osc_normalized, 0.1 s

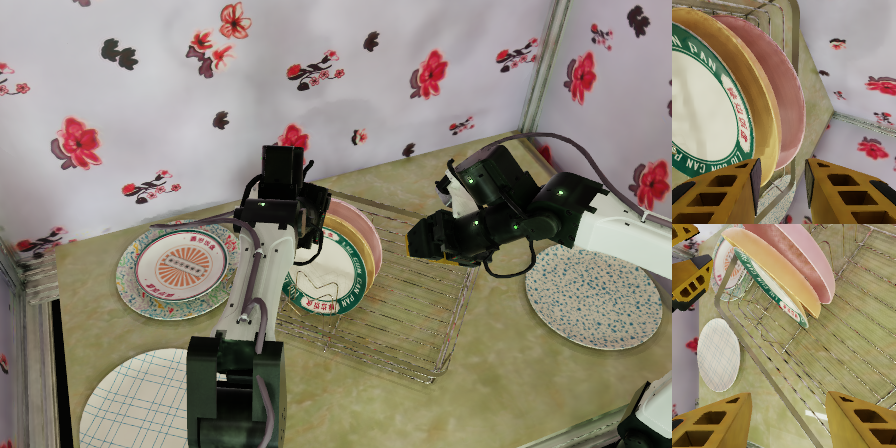R 325 -72 245, 47 49 -74, -1 -83 -56, 43. L 468 47 237, 56 -50 -66, 49 -45 75, 27. Camera -196 262 964, 64 -24 -73, -35 -94 0

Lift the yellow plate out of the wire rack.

[0.001, 0.000, 0.003, -0.005, -0.046, -0.016, 0.09, 0.014, -0.014, -0.020, 0.000, 0.000, 0.000, 0.39]
